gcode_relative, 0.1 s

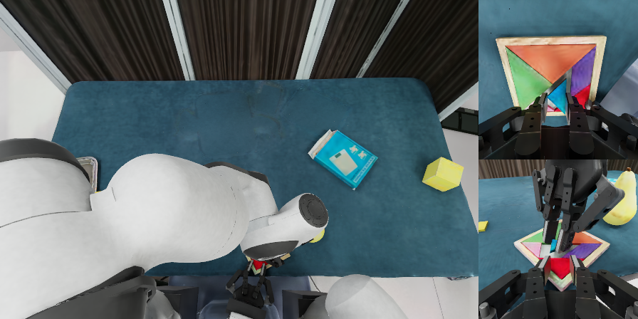R 134 -47 25, 87 -25 -42, -28 -96 1, 27. L 187 -58 35, -13 26 -96, -89 -45 0, 22. Camera 103 -9 866, 40 2 -91, 3 -100 -1

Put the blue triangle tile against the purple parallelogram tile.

T1 G91 G1 X0.0 Y0.0 Z0.0 A0.0 B0.0 C0.0 S26.7
T2 G91 G1 X-0.5 Y-0.1 Z-0.2 A0.0 B0.0 C0.0 S0.0
